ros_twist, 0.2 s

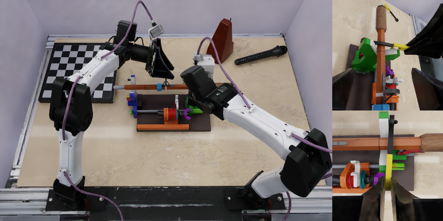R 317 -111 175, 73 2 -68, 0 -100 -4, 8. L 408 -24 198, -12 -97 -19, -84 0 55, 86. Camera -165 -13 957, 48 1 -88, 0 -100 -1

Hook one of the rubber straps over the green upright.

right_twist: {linear: {x: -0.006, y: 0.000, z: -0.027}, angular: {x: -0.01, y: -0.23, z: 0.00}}
right_gripper: {position: 0.004}
left_twist: {linear: {x: 0.000, y: 0.000, z: 0.000}, angular: {x: 0.00, y: 0.00, z: 0.00}}
left_gripper: {position: 0.087}
